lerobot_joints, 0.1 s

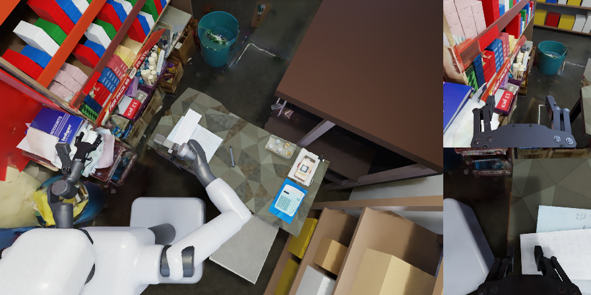R joints 32 39 -52 -92 14 47 39, 423 -107 30, 22 45 -87, 90 -44 0, 30. L joints 21 8 -4 -121 -8 24 -8, 470 229 192, 96 -14 -26, -14 -99 1, 72. Camera 143 -358 1225, 24 0 -97, -1 -100 0
{"right_j1.pos": 31.5, "right_j2.pos": 39.3, "right_j3.pos": -52.5, "right_j4.pos": -92.0, "right_j5.pos": 13.8, "right_j6.pos": 47.0, "right_j7.pos": 39.1, "right_grip.pos": 41, "left_j1.pos": 21.3, "left_j2.pos": 8.2, "left_j3.pos": -4.4, "left_j4.pos": -120.6, "left_j5.pos": -8.4, "left_j6.pos": 23.9, "left_j7.pos": -7.6, "left_grip.pos": 100}

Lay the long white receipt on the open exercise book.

{"right_j1.pos": 31.1, "right_j2.pos": 39.1, "right_j3.pos": -52.6, "right_j4.pos": -91.5, "right_j5.pos": 13.8, "right_j6.pos": 46.5, "right_j7.pos": 38.8, "right_grip.pos": 41, "left_j1.pos": 21.3, "left_j2.pos": 8.2, "left_j3.pos": -4.4, "left_j4.pos": -120.6, "left_j5.pos": -8.4, "left_j6.pos": 23.9, "left_j7.pos": -7.6, "left_grip.pos": 100}
